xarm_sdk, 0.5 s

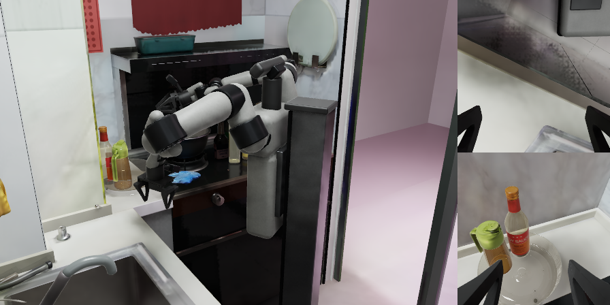R 591 -169 311, 72 62 -33, 65 -76 -1, 57. L 356 173 96, 4 -1 -100, -100 3 -4, 89. Base. Camera -451 1158 725, 45 -83 -34, -88 -48 0
right.set_servo_cartesian([590.9, -168.5, 310.7, -178.5, -70.8, 39.2])
right.set_gripper_position(539)
left.set_servo_cartesian([356.0, 173.2, 95.8, -177.8, -0.6, -91.7])
left.set_gripper_position(843)
base.move(0.0, 0.0, 0.0)

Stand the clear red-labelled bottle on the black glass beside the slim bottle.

right.set_servo_cartesian([667.9, -65.4, 284.4, -180.0, -70.7, 47.9])
right.set_gripper_position(543)
left.set_servo_cartesian([355.9, 173.1, 95.7, -177.9, -0.7, -91.7])
